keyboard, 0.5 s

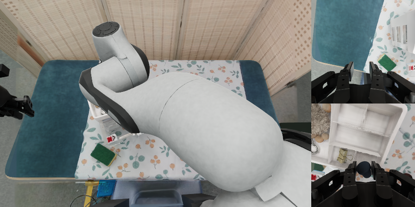R -124 614 340, 1 100 -1, 79 0 61, 29. L -454 516 212, 0 100 0, 97 0 23, 32. Camera 872, -1 90 43, 100 1 0

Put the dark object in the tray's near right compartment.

R> f1 z13
